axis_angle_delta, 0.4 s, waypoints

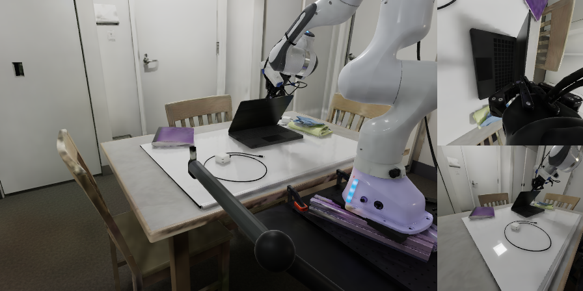R 642 -145 201, 55 2 -84, 84 1 55, 6. Camera -405 734 494, 80 -47 -37, -50 -86 0

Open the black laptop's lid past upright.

position: -0.8 -0.9 -1.6; rotation: -0.84 -0.54 -0.09 1.0; gripper: 0.0
